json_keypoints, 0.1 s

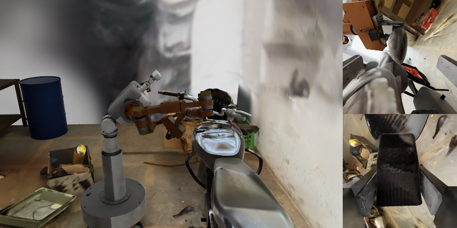R 463 -119 916, -33 43 -84, 63 -57 -53, 33. L 536 33 901, -31 -95 -3, -45 17 -88, 84. Base. Camera 276 -1880 1741, 11 93 -34, 99 -11 0
{"right": {"points": [501.7, -170.2, 1016.8, 445.9, -103.5, 930.0, 479.2, -133.6, 901.7]}, "left": {"points": [573.6, 147.3, 904.9, 512.9, 42.4, 855.9, 559.2, 24.3, 946.8]}, "base": [0.0, 0.0, 0.000]}

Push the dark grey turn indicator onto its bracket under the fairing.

{"right": {"points": [500.4, -168.9, 1014.8, 454.8, -111.7, 919.2, 467.3, -123.0, 908.5]}}
